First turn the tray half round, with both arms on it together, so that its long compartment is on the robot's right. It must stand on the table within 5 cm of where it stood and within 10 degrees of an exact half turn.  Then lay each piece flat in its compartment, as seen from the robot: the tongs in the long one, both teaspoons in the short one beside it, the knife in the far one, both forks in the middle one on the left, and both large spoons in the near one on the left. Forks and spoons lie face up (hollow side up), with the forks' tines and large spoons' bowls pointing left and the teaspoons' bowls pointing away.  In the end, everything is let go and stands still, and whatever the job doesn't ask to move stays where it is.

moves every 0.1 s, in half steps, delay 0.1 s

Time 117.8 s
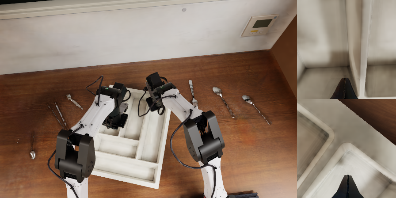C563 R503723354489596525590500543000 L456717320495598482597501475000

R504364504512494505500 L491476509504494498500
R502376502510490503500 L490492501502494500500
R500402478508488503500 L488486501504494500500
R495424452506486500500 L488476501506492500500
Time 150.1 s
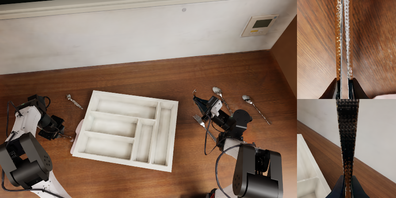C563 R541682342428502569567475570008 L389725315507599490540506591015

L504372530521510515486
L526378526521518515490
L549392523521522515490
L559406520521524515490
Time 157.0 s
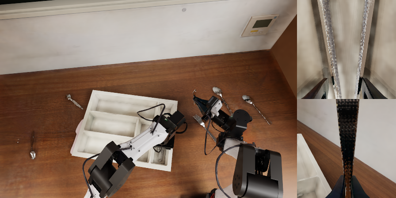C563 R541682342428502569567475570008 L507729305498600500599502484038

L502498498
L502498498
L504498496
L504498496
L504498496
L502498498
L502498498
L502498498
R486498493 L510482503
R473494486500498500493 L515466511
R461494481500494500493 L513440511
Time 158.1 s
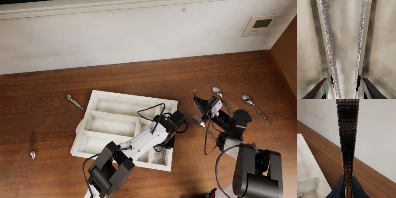C563 R541682342428502569567475570008 L508727306499600501599502484038

R454492475500492500493 L506432502
R462494475502494500493 L498450498
R462496473500492500493 L492450499489490491500
R458496473500490500493 L484448499481480483500
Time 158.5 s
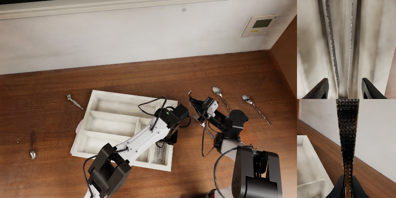C563 R537681340425502567564476573008 L509717307499600500599501484038

R450492468502488500493 L478444498476472474500
R448494466502486500493 L474438504476466470500
R450496467500486500493 L476430500476466466500
R450496465502486500493 L482424497478466464500
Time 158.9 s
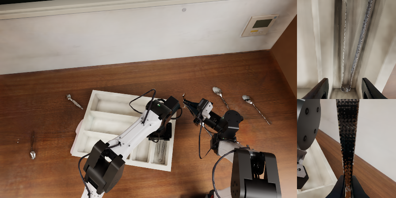C563 R530681337421502562560476577008 L505714308508599487600491498038

R448494462502484500493 L483426491476466464500
R448496462502482500493 L481432487472466466500
R448494462502482500493 L477440484470466468514
R448494462502482500493 L477446482468466470514
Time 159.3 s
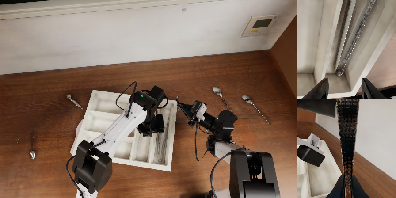C563 R523681335417502556554476581008 L501705310527594480596476517042

R447494460502480500493 L477448480468466470507
R449496460502480500493 L477448478468466468500
R449496458502478500493 L477446478468466468500
R449496458502478500493 L477444478468466468500
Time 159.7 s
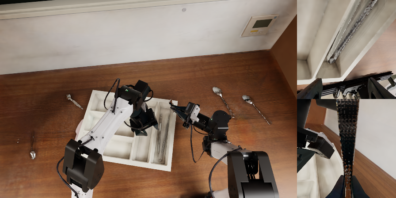C563 R516681332413502549547476585008 L497699311544586475586467538052

R447496458502478500493 L479444481468466468500
R447496458502478500493 L479444481466466468500
R449498460502478500493 L479444481466466468500
R449498460502478500493 L479444481466466466500
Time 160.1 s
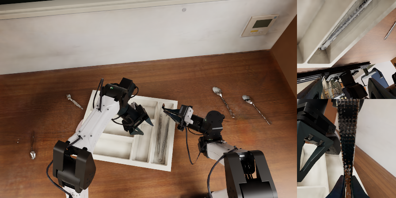C563 R509681328409502541540476589008 L493694311561575473573461557052

R450498463502478500493 L481442483466466466500
R450498465502478500493 L481440485468466466500
R450498467502480500493 L481438485468466466500
R448498468502480500493 L479438485468466466500
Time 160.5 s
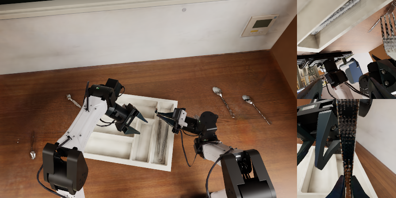C563 R502681323405502533531476592008 L488688311575562476556462574052

R450496472504480500493 L479434489468466464500
R450496474504482500493 L479434491468466464500
R450496472502482500493 L478430493468466464500
R450496470502482502493 L479426491468466464500
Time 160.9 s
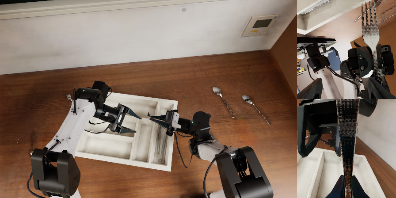C563 R495682319403502524523476594008 L484681312587547483536466587052

R452496473502484502493 L491434489472472468500
R452498475502486502493 L503444486474478472500
R465494482502492500493 L507460482477486480500
R479494491 L505474480479492487500
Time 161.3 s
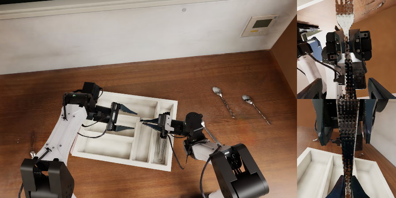C563 R488682315401502516515476596008 L482673313593535492519470593052

R490492497 L503482482485496491500
R492490497 L501486484491498491500
R492490497 L515488483494498494500
R492490497 L527488482494498494500
